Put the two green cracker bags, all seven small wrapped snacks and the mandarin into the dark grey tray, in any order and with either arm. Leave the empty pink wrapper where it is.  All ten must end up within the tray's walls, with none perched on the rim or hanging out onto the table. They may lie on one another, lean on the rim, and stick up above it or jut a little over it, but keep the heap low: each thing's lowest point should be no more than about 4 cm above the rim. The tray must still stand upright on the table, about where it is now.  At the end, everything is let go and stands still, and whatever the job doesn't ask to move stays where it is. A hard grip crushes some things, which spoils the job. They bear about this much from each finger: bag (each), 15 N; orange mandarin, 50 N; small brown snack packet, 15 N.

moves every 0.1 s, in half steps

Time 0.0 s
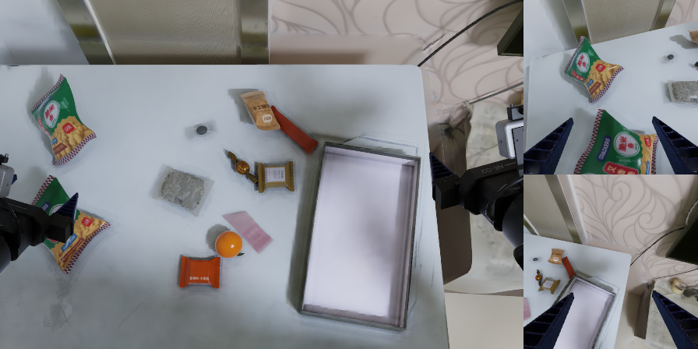C571 R571691330478557579596499527104e600694235 L416726327523560577596500471104e403711217

R484508505500500502470
R470516509498500502470
R437530515498498502482
R415540522
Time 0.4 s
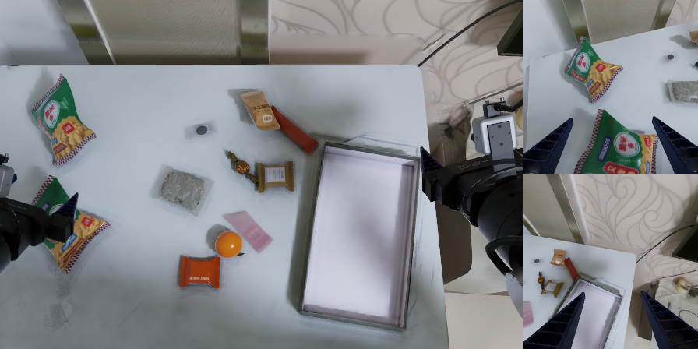C571 R563696333478557579596500526074e597696238 L416726327523560577596500471104e403711217

R391550527e468516537
R383554529498496500500e460516544
R379558528496496498500
R378558530
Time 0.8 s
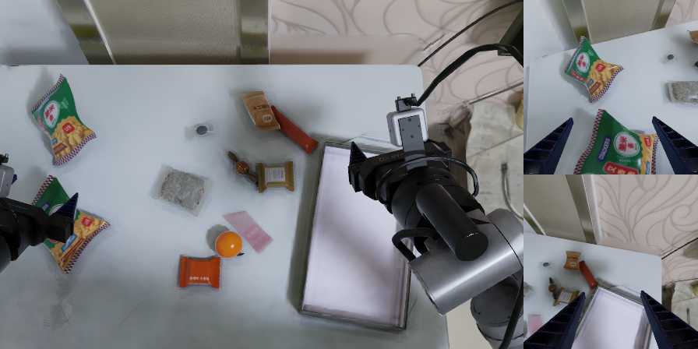C571 R544705338479558579596500526074e589700245 L416726327523560577596500471104e403711217

R377560528496496500500
R379560528494496500500
R380560530496496498500
R380560530
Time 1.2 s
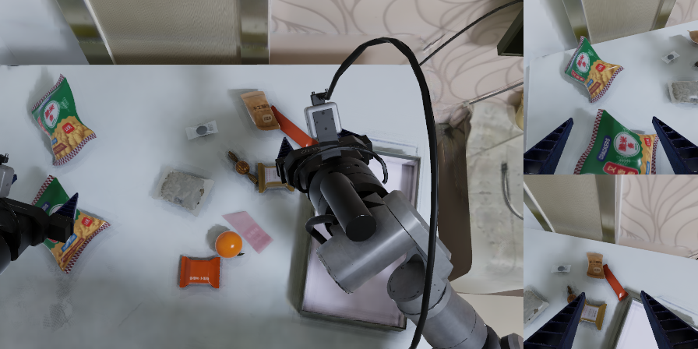C571 R517719346478560577596500528074e571705255 L416726327523560577596500471104e403711217

R383560529496498500500
R385560529494498500500
R384560531
R386560531496498498500
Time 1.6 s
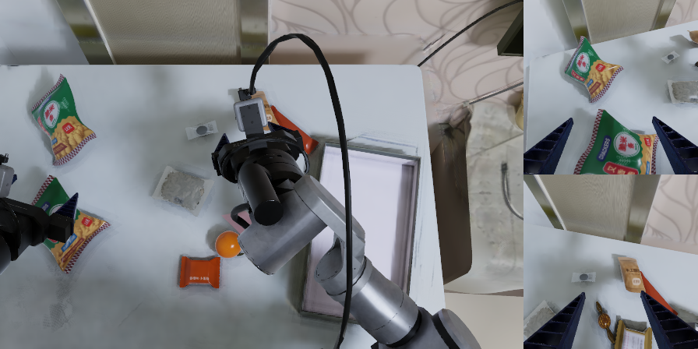C571 R492731352477562575596501529074e553705260 L416726327523560577596500471104e403711217

R397558527e436466543
R409552528e446458544
R445542523
R467534516
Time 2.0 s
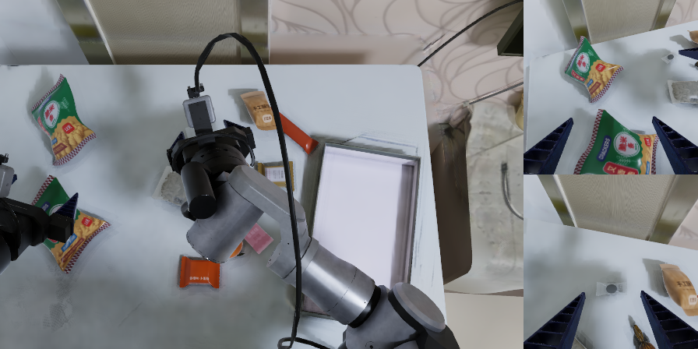C571 R477739357476562575596501529074e543700266 L416726327523560577596500471104e403711217

R491520512
R496506504e501486512
Re505488512
hold
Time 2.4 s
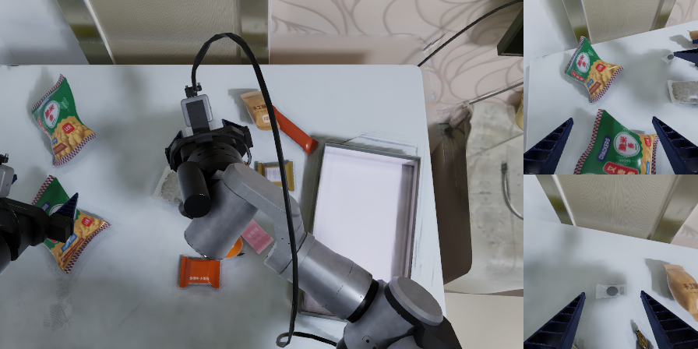C571 R476742358477563575596500529074e542698268 L416726327523560577596500471104e403711217

hold
hold
R498516506
R495534512
R495544518498502498500
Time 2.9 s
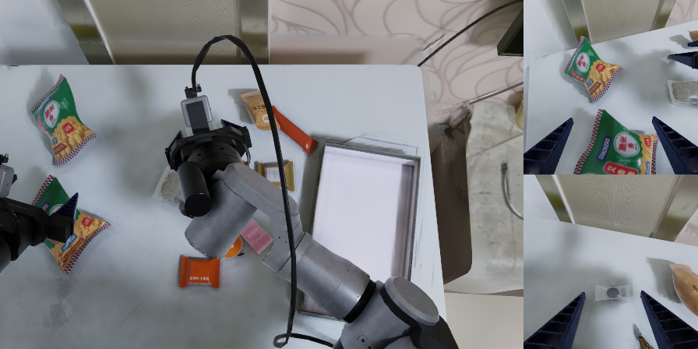C571 R475746360477563574596501529074e540697268 L416726327523560577596500471104e403711217

R493546524e479472521
R495534520e489470524
R505522516
R502510508
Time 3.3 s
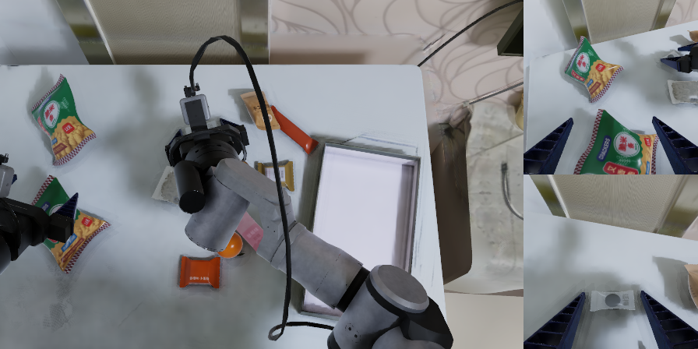C571 R474752364478563574596500528074e537694271 L416726327523560577596500471104e403711217

hold
hold
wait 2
R498502500
R500504500
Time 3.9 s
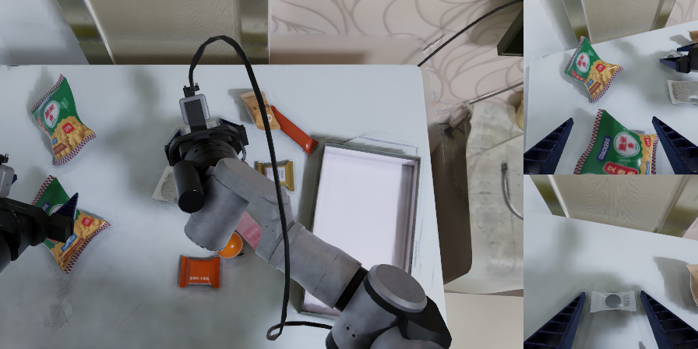C571 R474753364478563574596500528074e537694271 L416726327523560577596500471104e403711217

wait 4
R500502500
R500504500
hold
hold
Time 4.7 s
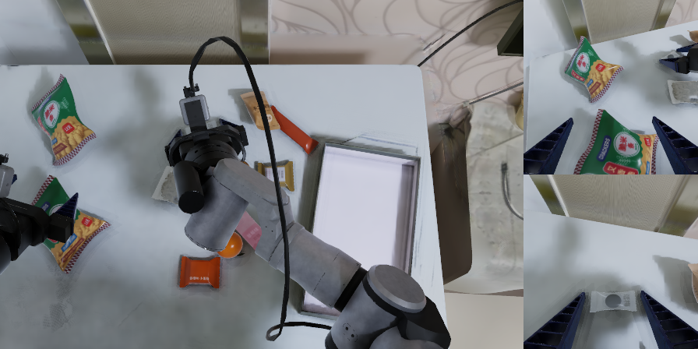C571 R474753364478563574596500528074e537694271 L416726327523560577596500471104e403711217

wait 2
R500504500
R500506500
R502504500
hold
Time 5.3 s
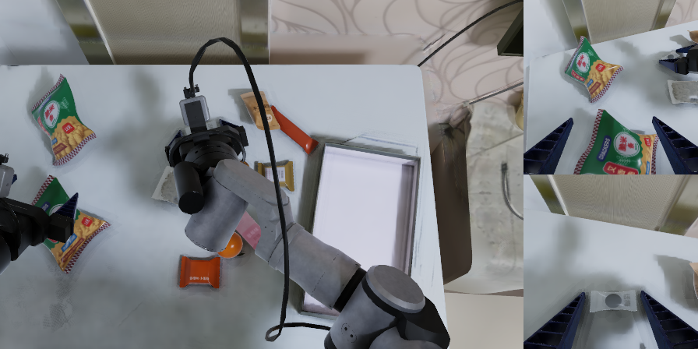C571 R474754364478563574596500528074e536694271 L416726327523560577596500471104e403711217

hold
hold
R500502500
R500506500
R500506500
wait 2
